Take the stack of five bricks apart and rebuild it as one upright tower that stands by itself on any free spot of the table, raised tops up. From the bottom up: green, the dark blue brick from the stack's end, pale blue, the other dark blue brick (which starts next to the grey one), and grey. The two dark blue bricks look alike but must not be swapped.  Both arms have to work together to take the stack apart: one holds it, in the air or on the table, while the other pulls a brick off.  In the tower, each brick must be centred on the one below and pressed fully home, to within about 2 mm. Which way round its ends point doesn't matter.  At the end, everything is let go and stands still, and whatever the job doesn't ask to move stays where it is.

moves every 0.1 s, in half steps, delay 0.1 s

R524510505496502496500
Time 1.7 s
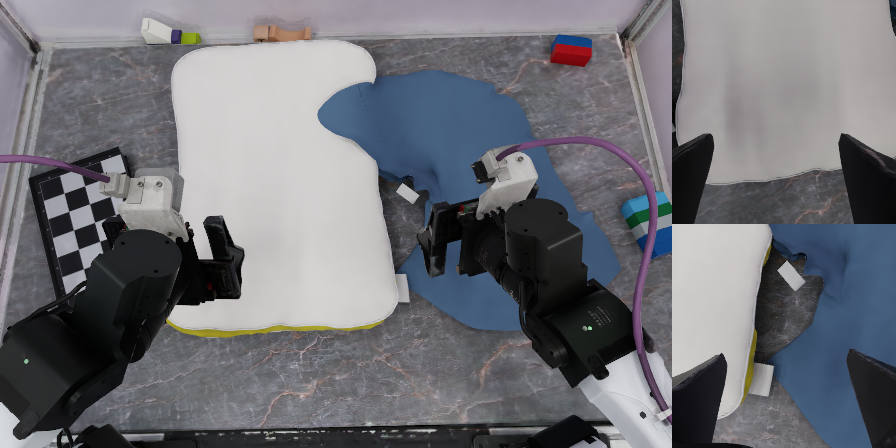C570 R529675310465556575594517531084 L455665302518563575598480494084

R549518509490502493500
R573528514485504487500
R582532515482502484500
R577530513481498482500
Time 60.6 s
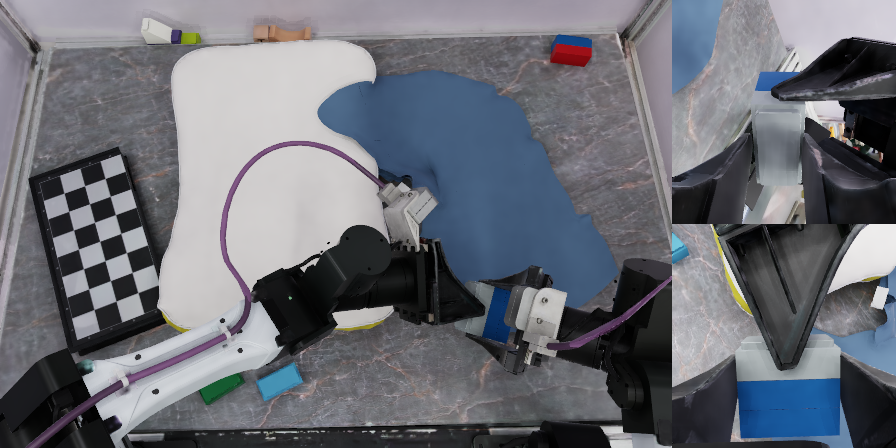C570 R536673279415539535528477593064 L543675283594533512535411470031

hold
R500500500500500500514
R500500500500500500513
R500500500500500500512
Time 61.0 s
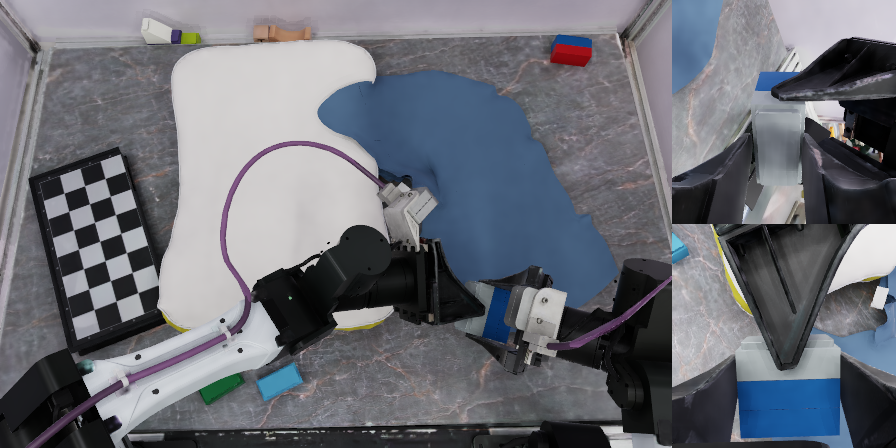C570 R536673279415539535528477593069 L543675283594533512535411470031

hold
hold
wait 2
R507504499
R511508498
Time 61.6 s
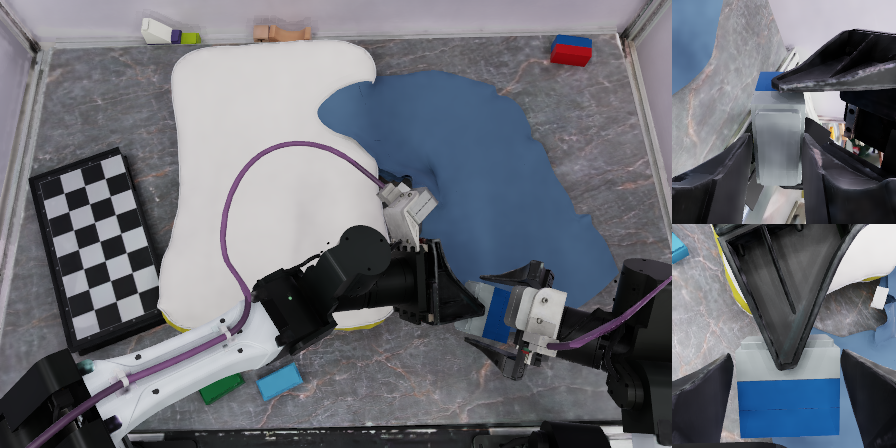C570 R536673279415539535528477593075 L543675283594533512535411470031

R516510496
R516508494499498499500
R514508492
R513504491
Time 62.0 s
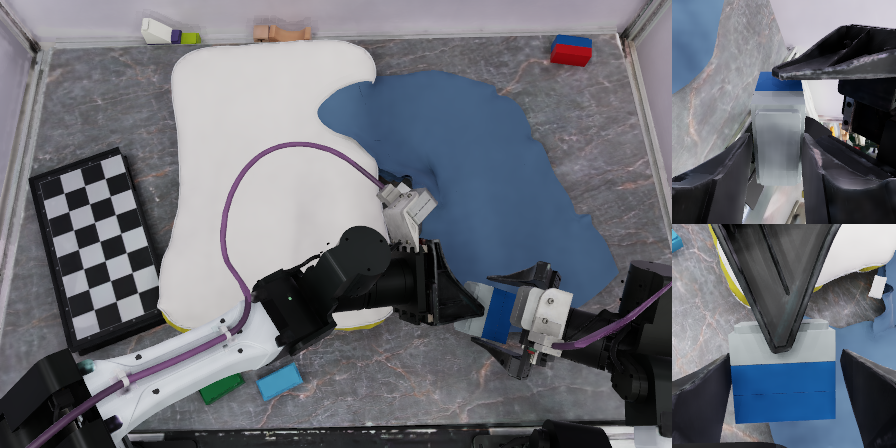C570 R539676279416540536530478593075 L543676283594533512535411470031

R509496492506494500500
R505488493507494502500
R497482494508494500500
R497480497507496502500
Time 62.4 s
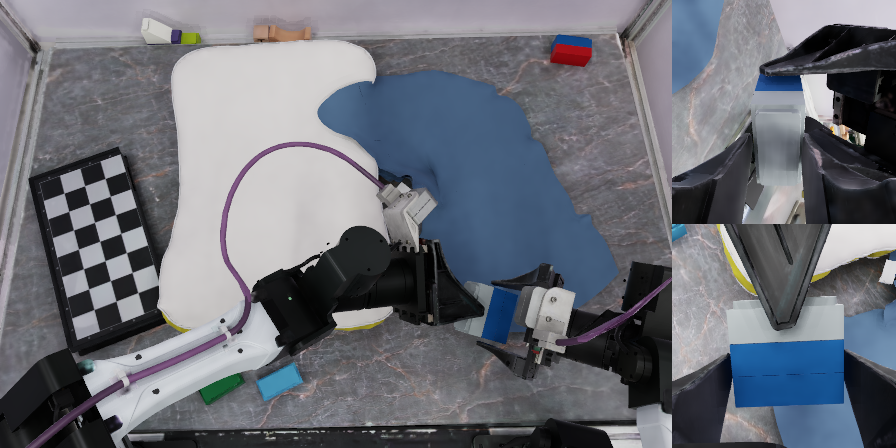C570 R541679278416542535529480594075 L543676283594533512535411470031

R497480500507498502500
R497478500507498502500
R497482500507498502500
R497488500
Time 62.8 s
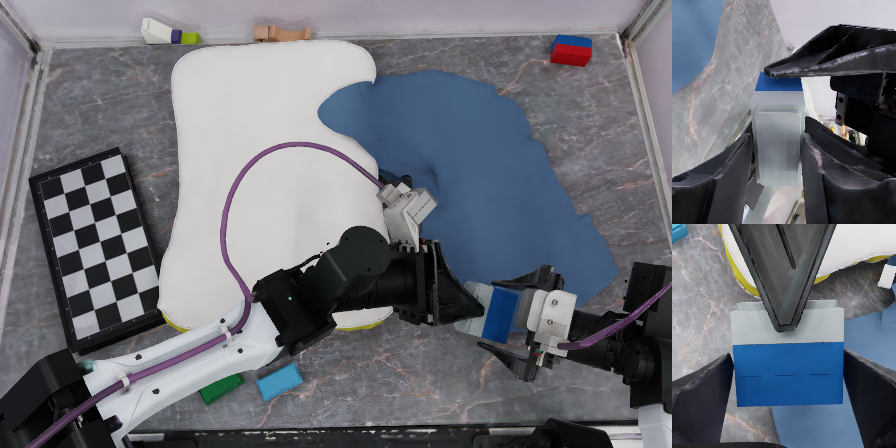C570 R541677278416541534528479594075 L543676283594533512535411470031

R499494499
hold
hold
hold
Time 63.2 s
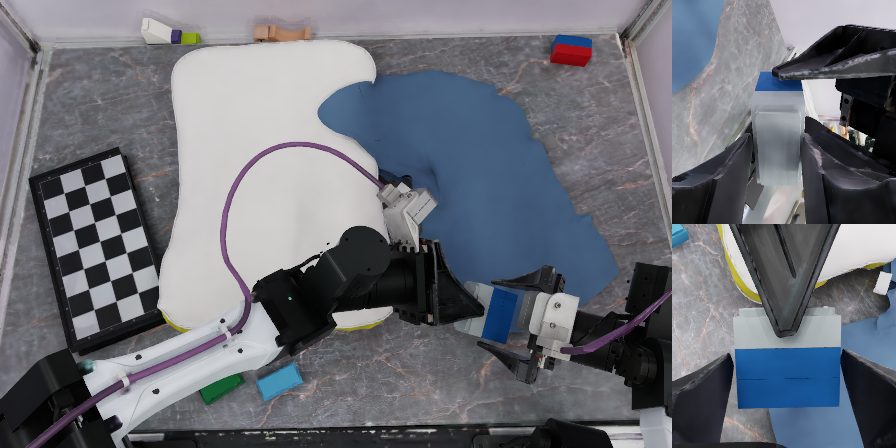C570 R540676278415540535527477593075 L543676283594533512535411470031

hold
R501500501500500500460
R501500501499500499460
R500500500499500499460
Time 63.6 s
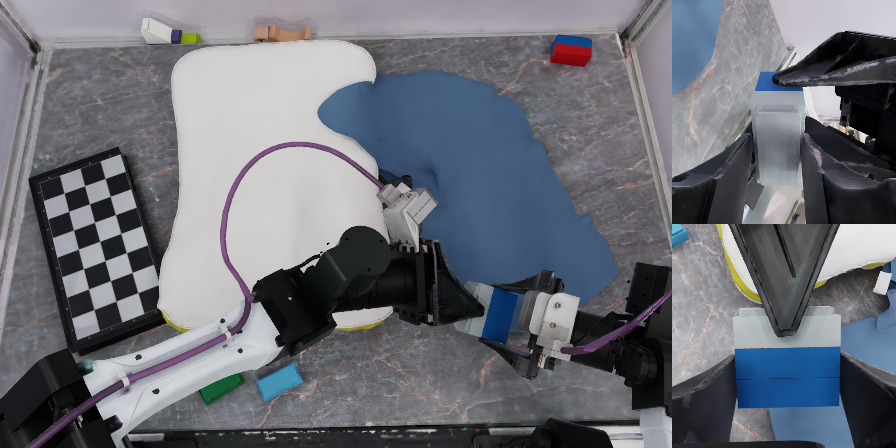C570 R541676278415540535527477593064 L543676283594533512535411470031

R500502500499500499460
R500502500497500500460
R501502501500500500460
L481492504
